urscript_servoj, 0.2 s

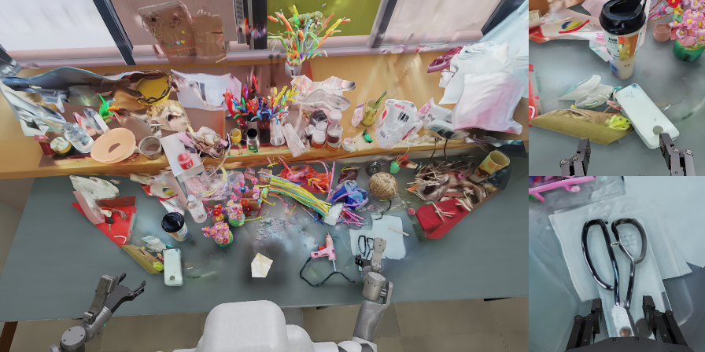R joints -22 10 27 -107 14 57 2, 332 -466 37, 53 -25 -81, -36 -93 5, 44. L joints 45 19 -58 -120 -14 29 -68, 264 427 206, 75 -31 -59, -38 -92 0, 72. Camera 73 -28 1323, 46 -2 -89, -5 -100 0
servoj([-0.3859, 0.1802, 0.4737, -1.8725, 0.2487, 0.9993, 0.0382]) # right
rq_move(102) # right
servoj([0.7775, 0.3278, -1.0200, -2.0940, -0.2381, 0.5142, -1.1793]) # left
rq_move(0) # left

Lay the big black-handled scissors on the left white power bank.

servoj([-0.3891, 0.1813, 0.4736, -1.8646, 0.2520, 0.9911, 0.0465]) # right
rq_move(255) # right
